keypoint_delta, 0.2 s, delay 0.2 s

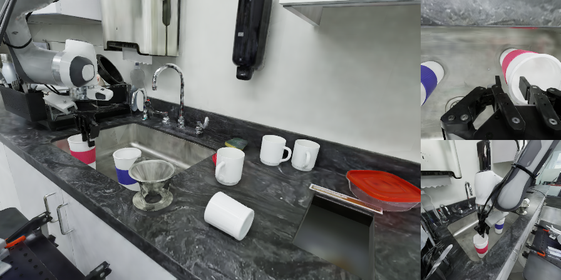R -426 342 777, -6 100 5, -81 -8 58, 32. Camera 498, 3 36 93, 100 -8 0

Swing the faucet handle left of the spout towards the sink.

R521453542514501515531495545
